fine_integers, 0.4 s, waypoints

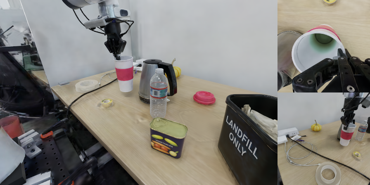R 494 149 188, 3 -7 -100, -14 99 -7, 5. Camera 133 -412 336, 59 68 -45, 74 -67 -3
49428,14878,18820,-2150,31078,-1129,495

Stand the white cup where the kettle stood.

55205,16794,17965,-1921,31309,-1088,0
